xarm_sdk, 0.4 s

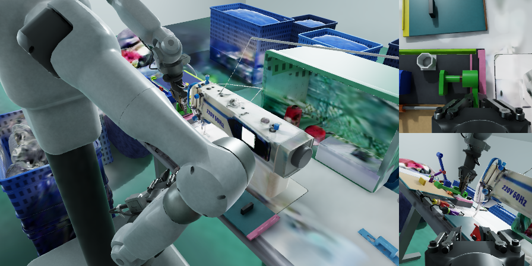R 239 -145 66, 76 64 -11, 61 -64 46, 35. L 480 133 62, 24 1 -97, 0 -100 -1, 10. Camera -124 -763 711, 50 65 -58, 80 -61 0
right.set_servo_cartesian([239.1, -144.9, 65.6, 104.0, -61.7, 117.9])
right.set_gripper_position(330)
left.set_servo_cartesian([479.8, 133.1, 61.8, -179.6, -13.8, -0.3])
left.set_gripper_position(95)

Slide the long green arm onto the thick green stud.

right.set_servo_cartesian([239.2, -144.9, 65.7, 104.2, -61.8, 117.7])
right.set_gripper_position(336)
left.set_servo_cartesian([480.1, 150.8, 62.1, -179.5, -13.9, -0.4])
left.set_gripper_position(45)
